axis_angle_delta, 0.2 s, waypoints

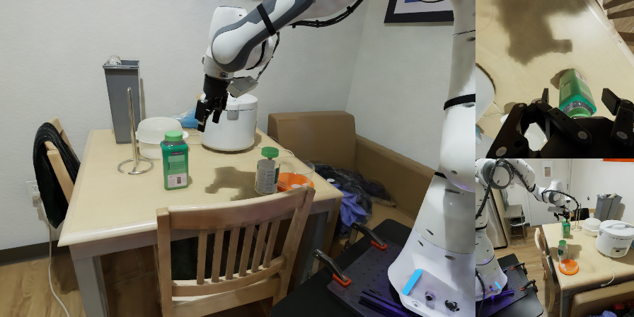R 643 133 234, 21 4 -98, -39 92 -5, 82. Camera -59 642 516, 67 -62 -41, -66 -75 6

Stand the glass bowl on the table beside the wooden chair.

position: -4.5 -3.3 1.3; rotation: -0.06 0.00 1.00 6.6; gripper: 8.2
